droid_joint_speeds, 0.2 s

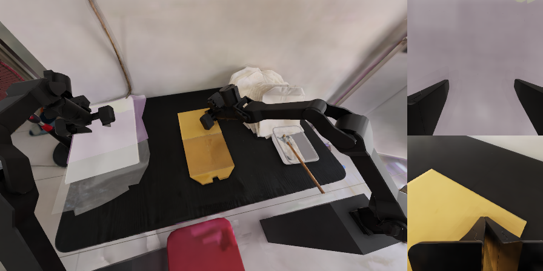R joints 34 147 108 3 -2 -2, 547 -10 15, 65 49 -58, 60 -80 0, 0. L joints 7 136 120 -58 5 0, 523 443 58, 28 -4 -96, 11 -99 8, 71. Camera 84 117 530, 54 -13 -83, -23 -97 1

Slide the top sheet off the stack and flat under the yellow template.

[0.00, 0.00, 0.00, 0.00, 0.00, 0.00, 1.00, 0.01, 0.01, -0.05, 0.06, 0.03, 0.02, 0.59]
